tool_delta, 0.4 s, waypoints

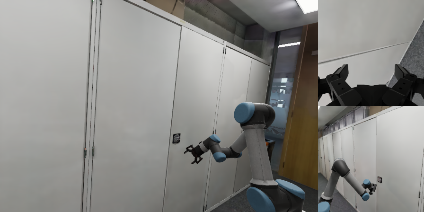R 291 520 1221, -57 74 36, 62 67 -40, 85. Camera 644, 1 9 100, 100 -9 0

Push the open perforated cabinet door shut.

done
